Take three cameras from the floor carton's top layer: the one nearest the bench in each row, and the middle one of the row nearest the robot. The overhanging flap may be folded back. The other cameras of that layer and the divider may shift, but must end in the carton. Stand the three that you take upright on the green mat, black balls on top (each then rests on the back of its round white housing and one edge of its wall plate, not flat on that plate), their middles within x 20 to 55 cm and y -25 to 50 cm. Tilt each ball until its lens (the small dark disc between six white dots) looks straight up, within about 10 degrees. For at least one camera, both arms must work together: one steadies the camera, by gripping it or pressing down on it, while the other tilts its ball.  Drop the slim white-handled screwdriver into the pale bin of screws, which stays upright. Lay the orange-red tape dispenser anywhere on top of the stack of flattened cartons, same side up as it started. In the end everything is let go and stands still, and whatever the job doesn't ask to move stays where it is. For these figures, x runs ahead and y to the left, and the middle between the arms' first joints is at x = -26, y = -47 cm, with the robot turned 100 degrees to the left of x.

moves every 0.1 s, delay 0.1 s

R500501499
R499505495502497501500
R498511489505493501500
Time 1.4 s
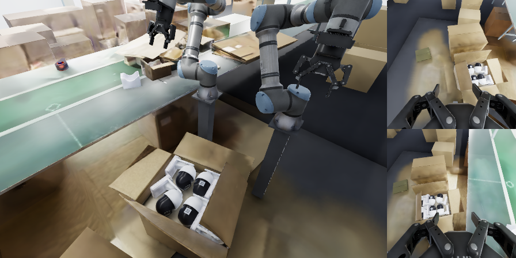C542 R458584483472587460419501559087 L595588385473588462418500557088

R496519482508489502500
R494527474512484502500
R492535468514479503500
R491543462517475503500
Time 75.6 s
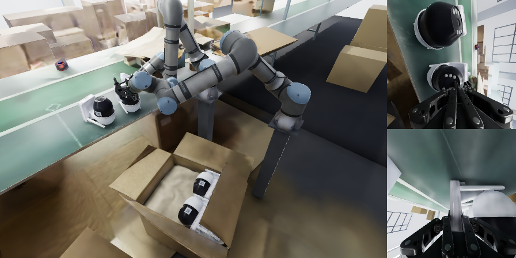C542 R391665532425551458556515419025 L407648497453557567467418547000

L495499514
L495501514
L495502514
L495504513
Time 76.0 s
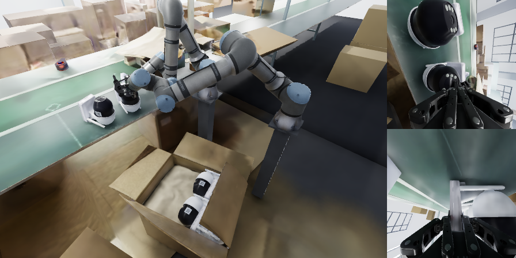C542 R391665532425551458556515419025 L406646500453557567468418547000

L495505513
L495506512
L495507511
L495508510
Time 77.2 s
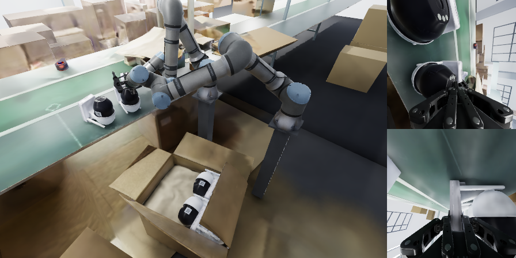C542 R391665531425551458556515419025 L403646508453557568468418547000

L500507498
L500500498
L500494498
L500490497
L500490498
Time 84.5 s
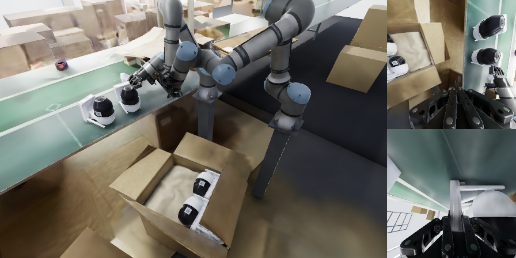C542 R391665531425551458556515419025 L468642470466588532436453561000

hold
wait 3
L501509495499499498500
L505534480496497494500
L514571458492493488500
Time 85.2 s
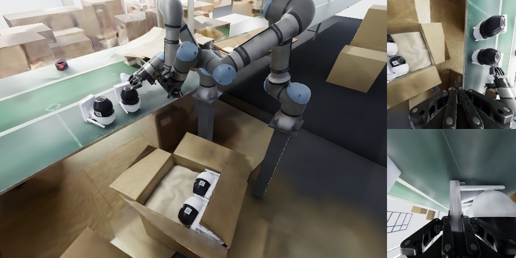C542 R391665531425551458556515419025 L468643469467589532435454561000

L528613434487490481500
L526601442489491483500
L544627427485489478500
L536596445489492483500
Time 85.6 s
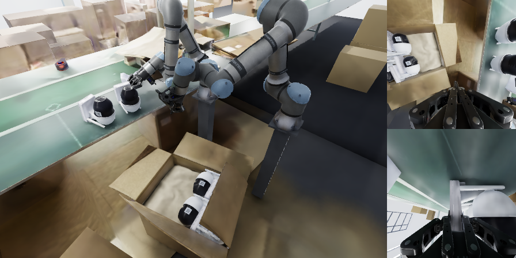C542 R391665531425551458556515419025 L472663457475594522427467559000

L557620431485490478500
L547592448488492483500
L571615435485490477500
L558588451488493482500
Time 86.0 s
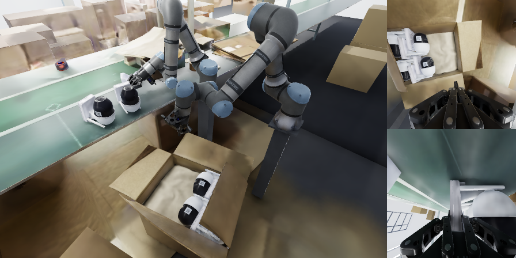C542 R391665531425551458556515419025 L485691440491599509418488556000

L582606442485491476500
L565581457488494482500
L587593451486493477500
L568569464489495482500
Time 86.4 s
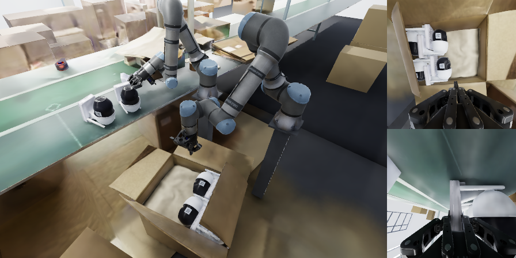C542 R391665531425551458556515419025 L499712429506600499414506551000

L585576461487495479500
L593573463487495477500
L594568467487495478500
L580554474489496481500
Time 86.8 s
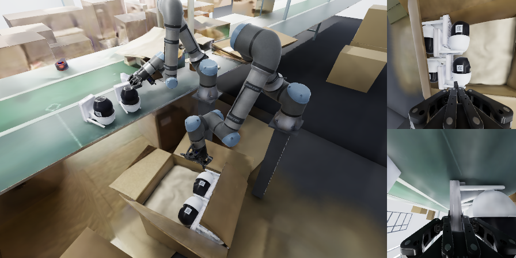C542 R391665531425551458556515419025 L519730419523597489415526546000

L557536484492498487500
L535521491495499492500
L519511496498499496500
L509506498
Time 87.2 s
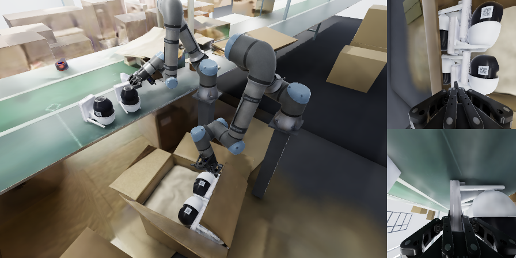C542 R391665531425551458556515419025 L535740414536592482418540541000

L505503500
L503502500
L502501500
hold
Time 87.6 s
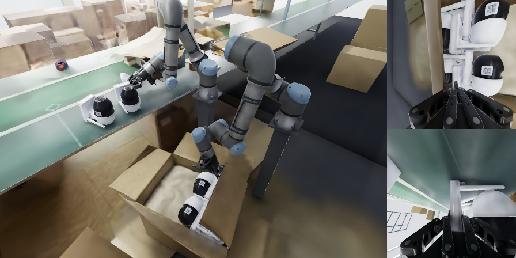C542 R391665531425551458556515419025 L536741414537591482418541541000

hold
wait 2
L516486487
L556455464
L598427447
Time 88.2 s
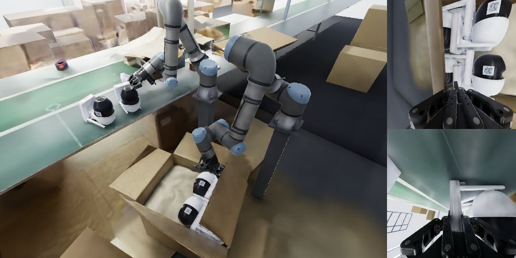C542 R391665531425551458556515419025 L537740413537591482418541540000

L590433453
L592437461
L563458477
L541473486
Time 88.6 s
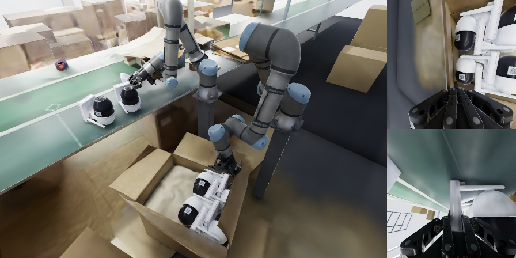C542 R391665531425551458556515419025 L558725401537591483418541540000

L523485493
L511492496
L505496498
L502497498
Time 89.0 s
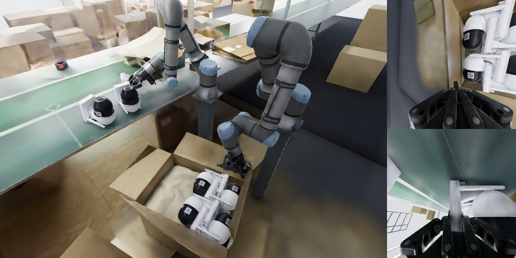C542 R391665531425551458556515419025 L566720399537591483418541540000

L500498499
hold
hold
hold
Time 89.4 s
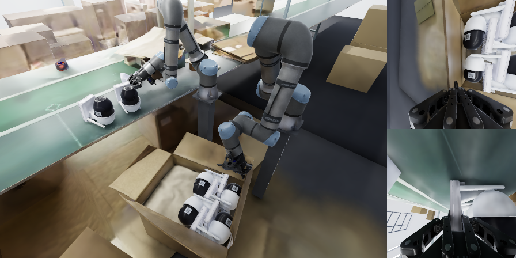C542 R391665531425551458556515419025 L566720399537591482418541540000

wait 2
R500501500500500499519
R500501500500500499519
R500501500500500499519
R500501500500500499519
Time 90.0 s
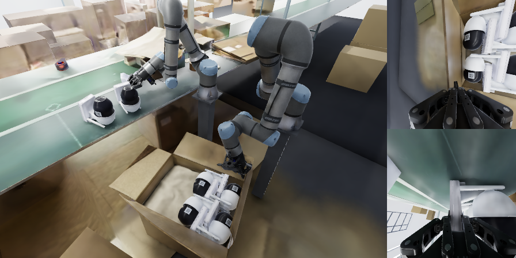C542 R391665531425551458556515419025 L566720399537591482418541540000

R501501500500500499519
R500499501500500500505
hold
hold
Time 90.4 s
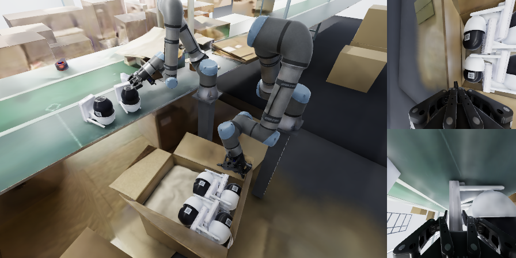C542 R391665531426552458556514419044 L566720399537591482418541540000

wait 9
R502494500
R507479502
R515461504
R523446507
R528441508
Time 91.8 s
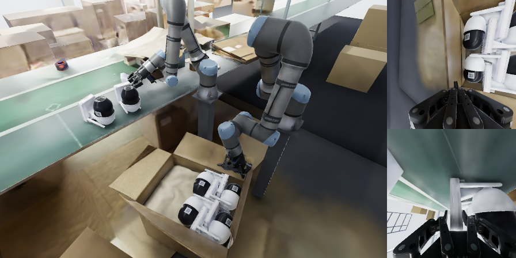C542 R393659532426552458556514419044 L566720399537591482418541540000

R527449508500500501500
R521464506
R514479504
R508489502
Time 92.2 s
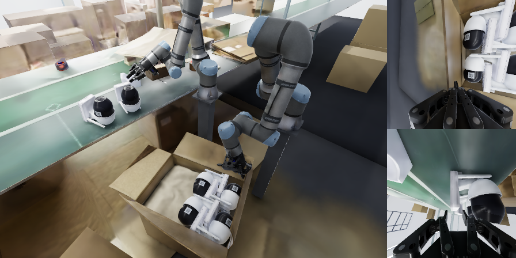C542 R398648534425551458556515419044 L566720399537591482418541540000

R504495501
R502498500
hold
hold
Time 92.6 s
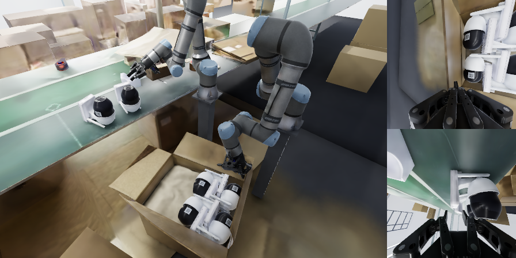C542 R399646534425551458556515419044 L566720399537591482418541540000

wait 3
R500502503499501499500
R502507512498506495500
R505515525497512489500
R510525541495520482500
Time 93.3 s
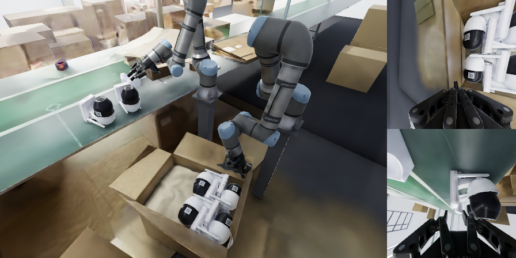C542 R400647535425553459555513417044 L566720399537591482418541540000

R517533557494528476500
R527542572492536471500
R538548584492543468500
R550552592492548466500
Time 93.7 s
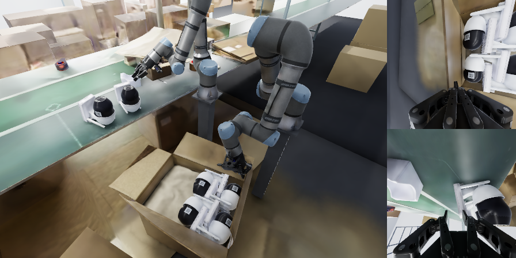C542 R404656549430566473535499406044 L566720399537591482418541540000

R562553597493552466500
R573552598495554467500
R560538575497542476500
R565535571498542478500
